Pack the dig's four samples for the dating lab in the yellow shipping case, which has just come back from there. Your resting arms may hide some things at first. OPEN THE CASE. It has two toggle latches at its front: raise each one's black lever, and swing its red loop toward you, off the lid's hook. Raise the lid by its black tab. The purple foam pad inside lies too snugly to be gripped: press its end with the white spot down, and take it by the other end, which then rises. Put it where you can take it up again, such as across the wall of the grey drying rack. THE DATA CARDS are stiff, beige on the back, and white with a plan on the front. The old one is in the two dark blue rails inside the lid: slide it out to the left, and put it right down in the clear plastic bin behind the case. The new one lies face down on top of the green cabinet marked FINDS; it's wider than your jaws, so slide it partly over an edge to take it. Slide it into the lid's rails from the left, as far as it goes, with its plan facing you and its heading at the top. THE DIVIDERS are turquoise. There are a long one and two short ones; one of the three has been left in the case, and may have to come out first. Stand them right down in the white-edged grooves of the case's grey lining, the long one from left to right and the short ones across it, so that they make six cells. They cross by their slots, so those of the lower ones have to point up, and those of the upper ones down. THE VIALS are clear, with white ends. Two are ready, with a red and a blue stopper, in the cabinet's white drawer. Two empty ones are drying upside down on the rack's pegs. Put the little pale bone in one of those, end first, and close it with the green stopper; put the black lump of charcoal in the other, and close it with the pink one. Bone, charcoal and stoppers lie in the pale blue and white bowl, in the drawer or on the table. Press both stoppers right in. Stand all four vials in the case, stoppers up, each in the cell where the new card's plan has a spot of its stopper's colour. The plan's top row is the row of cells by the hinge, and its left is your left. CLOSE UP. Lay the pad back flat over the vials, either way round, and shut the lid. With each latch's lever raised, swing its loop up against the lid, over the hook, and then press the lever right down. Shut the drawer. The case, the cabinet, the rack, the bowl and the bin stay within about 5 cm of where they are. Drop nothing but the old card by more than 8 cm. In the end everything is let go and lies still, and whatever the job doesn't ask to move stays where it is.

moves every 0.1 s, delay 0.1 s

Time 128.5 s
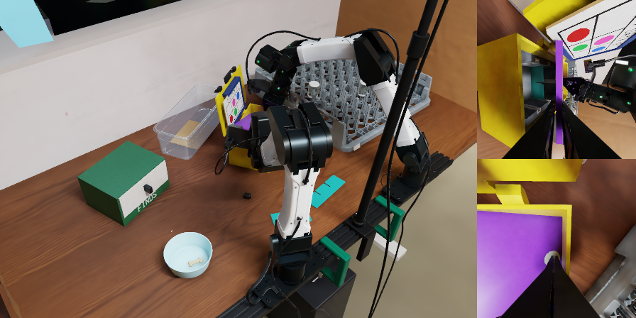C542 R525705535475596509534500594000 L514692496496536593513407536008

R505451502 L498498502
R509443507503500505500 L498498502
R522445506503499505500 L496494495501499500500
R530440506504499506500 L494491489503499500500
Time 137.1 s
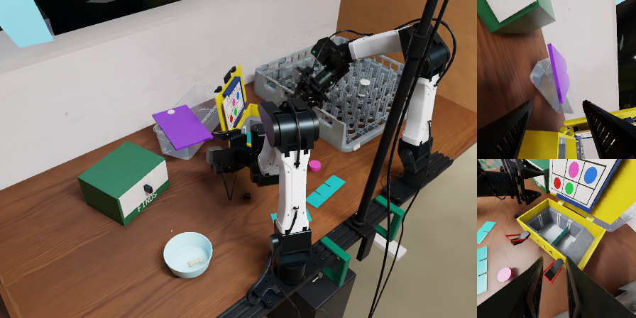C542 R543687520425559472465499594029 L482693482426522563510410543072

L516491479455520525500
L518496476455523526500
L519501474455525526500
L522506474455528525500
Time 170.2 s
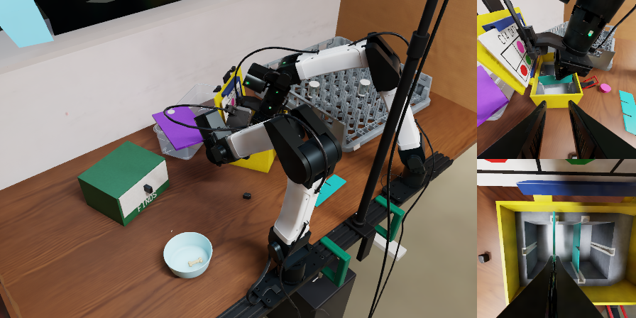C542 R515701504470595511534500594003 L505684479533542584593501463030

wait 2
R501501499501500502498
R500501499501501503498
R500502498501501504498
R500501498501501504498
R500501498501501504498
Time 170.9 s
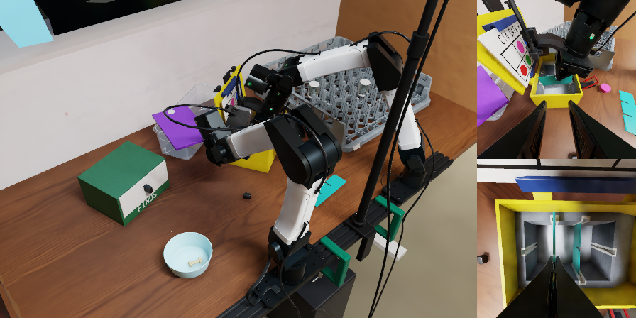C542 R515703504467594512534500594003 L505684479533542584593501463030

R499499498
R499498498
R499496498
R499496499
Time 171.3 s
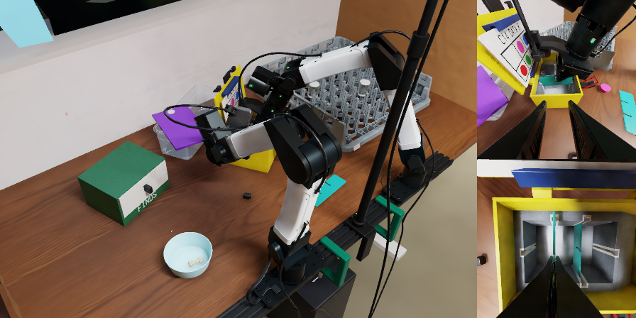C542 R515703503466593512534500594003 L505684479533542584593501463030

R499496499
R499496498
R499496499
R499496499
R500500499501501503498
R501504498501502504498
R501507498501502504498
R501506498501502504498
R501506498501501503498
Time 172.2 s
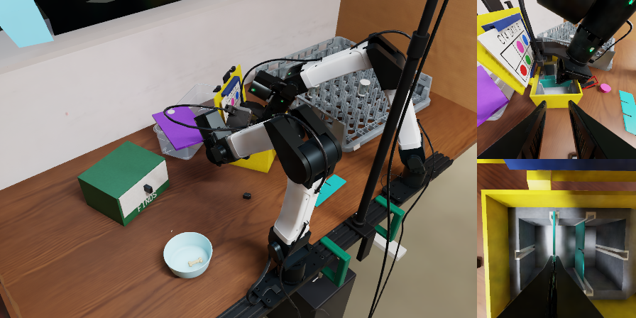C542 R515707503463592513535501594003 L505684479533542584593501463030

R501506499
R501502499
R501502498
R501502499501501500514
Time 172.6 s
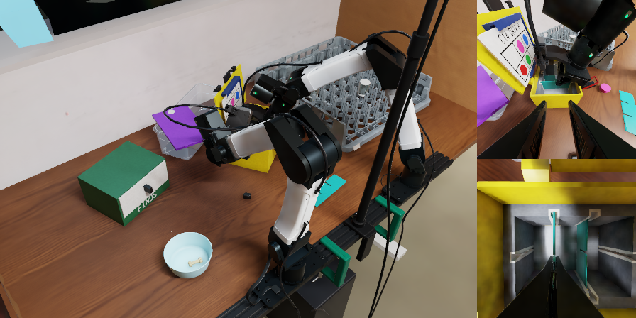C542 R515709503461591514535501594003 L505684479533542584593501463030

R501502499501501500512
R502496498501501499508
R503490498
R503476498
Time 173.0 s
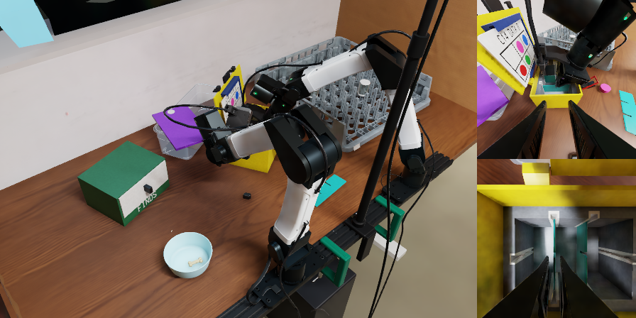C542 R514709504459590514535501594014 L505684479533542584593501463030

R503462498
R502450498
R498441499502501505500
R493443501503501507500
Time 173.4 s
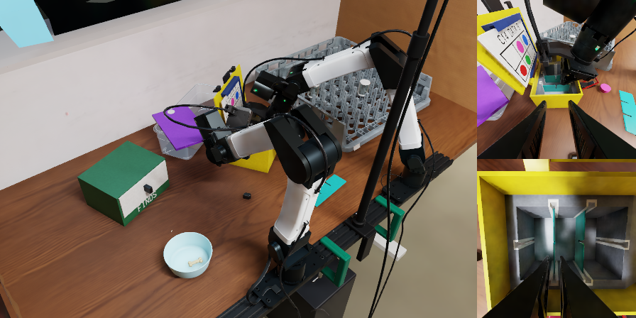C542 R519704502467594512535501594014 L505684479533542584593501463030

R491449501503501508500
R493462501503501507500
R494471500503501506500
R495474500502501505500
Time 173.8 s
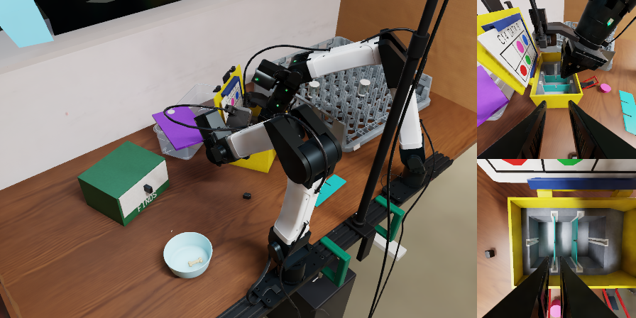C542 R518698502464593512535501594014 L505684479533542584593501463030

R495474500502501505500
R495474500502501505500
R494473501503501505500
R494476501503501505500
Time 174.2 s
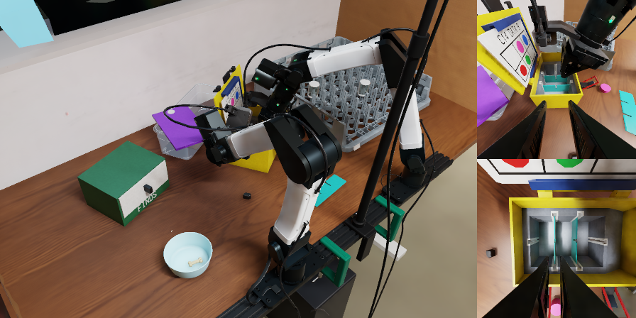C542 R517695502463592513535501594014 L505684479533542584593501463030

R496485501502501503500
R500495501
R501502502
R501503502
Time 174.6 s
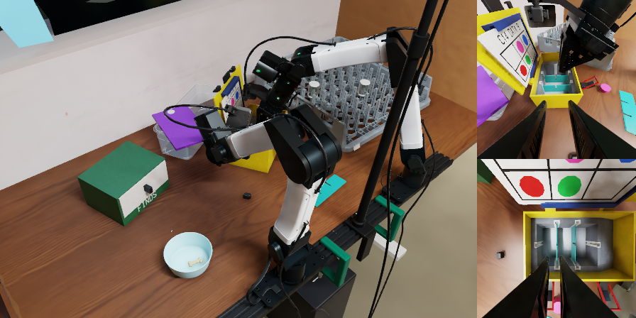C542 R516691502460591513535502594014 L505684479533542584593501463030

R501502502
R501502502
R500502502
R500502501
R500502501
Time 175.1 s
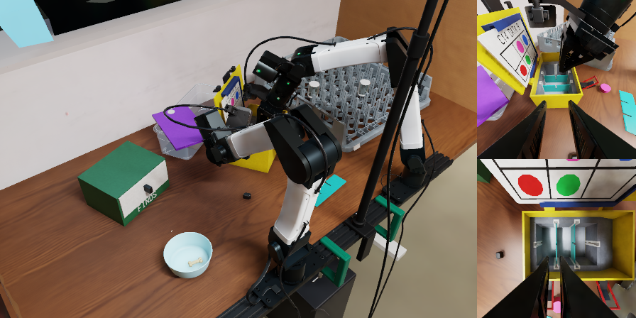C542 R516690502460591514535501593014 L505684479533542584593501463030

R500502500
R500502500
R500502500
R500502500
R500502500
R500502500
R500502500
R500502500
R500502500
R506500500501496498540
R512498499501492496540
R529493490504483491531
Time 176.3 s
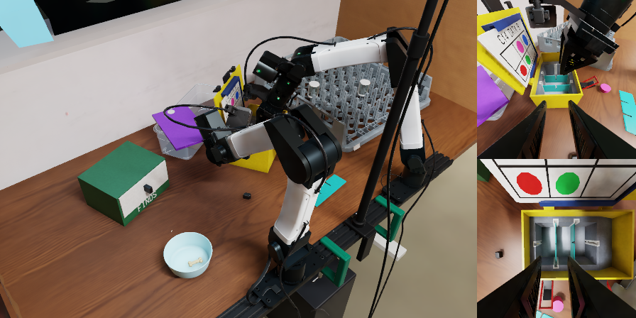C542 R518691502463592514534500594053 L505684479533542584593501463030

R543486480506474489513
R559483468510468488506
R569488460512465488500
R573513461512461486500
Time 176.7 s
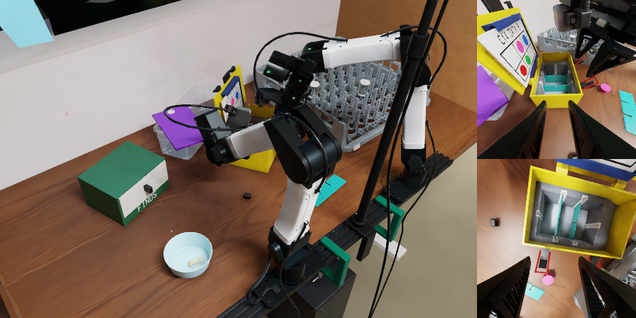C542 R535688493473596511508490599065 L505684479533542584593501463030

R573536471512459484500
R572552475507456482500
R568555473503452481500
R564543464497452482500
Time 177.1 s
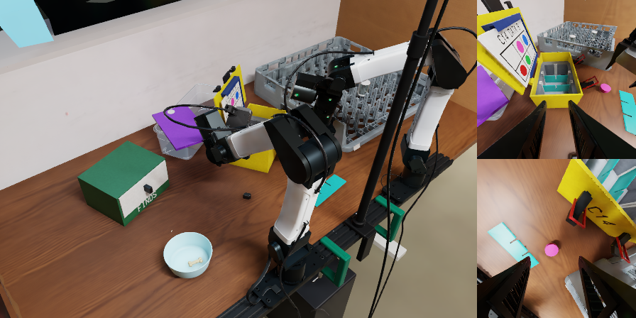C542 R559701483488599510466486593065 L505684479533542584593501463030

R561533455492453484500
R540526466492467490500
R523526478493480495500
R512519489495490497500
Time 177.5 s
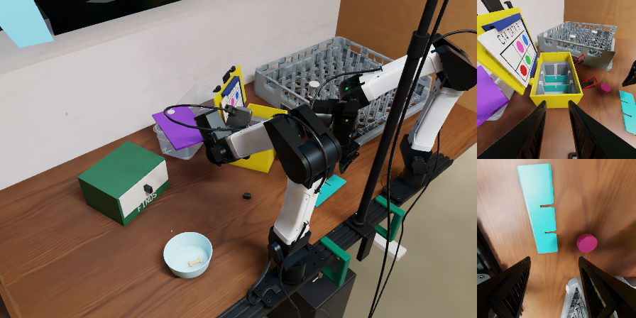C542 R571710474498600505434495575065 L505684479533542584593501463030

R510513491496494498500
R509509492496496498500
R509509493496497498500
R508508493496497498500
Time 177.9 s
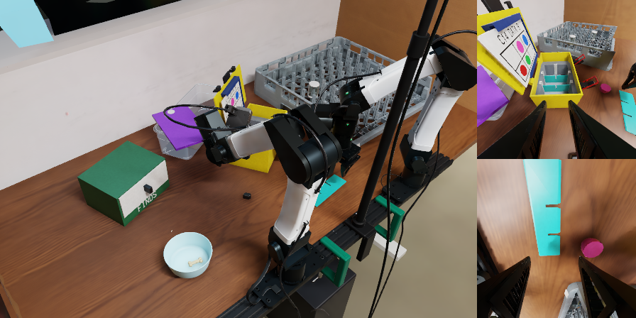C542 R572711474498600505432495573065 L505684479533542584593501463030

R508508493496498498500
R507506494497498498500
R504503496
R502501498
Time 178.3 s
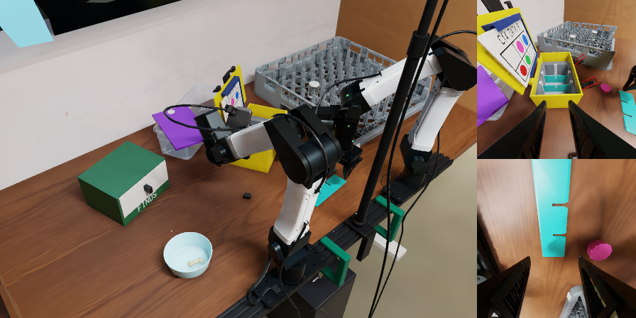C542 R574713472500600502430499572065 L505684479533542584593501463030

hold
hold
hold
R500506500
R500512499
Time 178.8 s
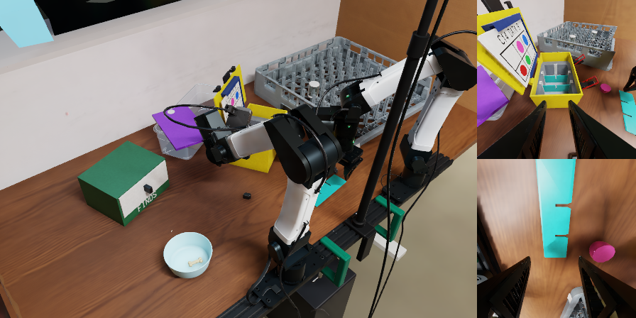C542 R574714472500600501430499571065 L505684479533542584593501463030

R501520499
R503525499500501499500
R504522499
R504516499
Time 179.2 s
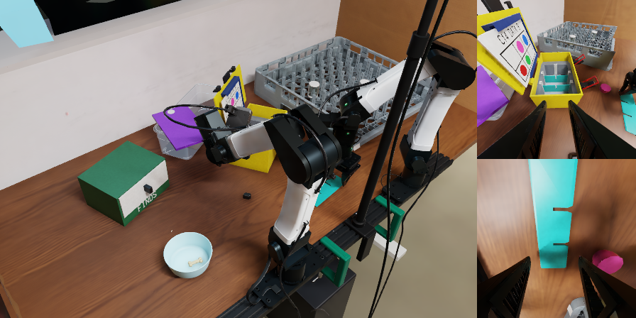C542 R573721472498600501430498571065 L505684479533542584593501463030

R502512499
R501510500
R502507500
R503507500
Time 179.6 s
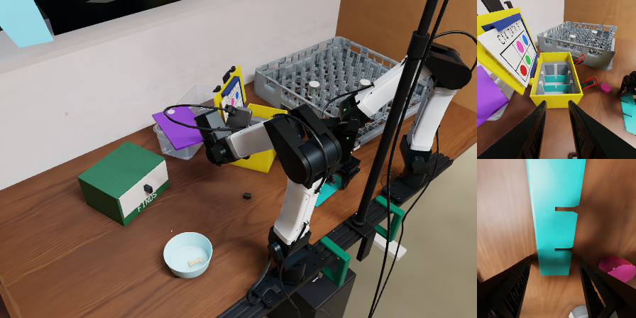C542 R573723472498600501429498571065 L505684479533542584593501463030

R503507500
R503507500
R503507500
R503507500
R503507500
R503507500
R503506500
R503506500498501497500
R503505500498501496500
R502504500497501495500
R502504499497502495500
R502504499497502496500
R502504499498502497500
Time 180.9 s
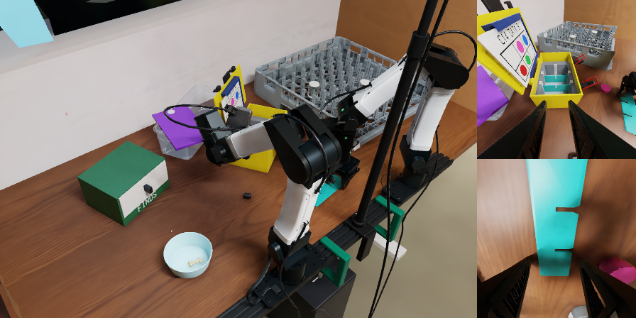C542 R573723472500600500429500570065 L505684479533542584593501463030

R502503499498502498500
R502503499498502498500
R502504499498502498500
R502504499498502498500
R502503499498502498500
R502504499497502496500
R502503499496502496500
R501503499496502496500
R501503499497501497500
R501503499498501497500
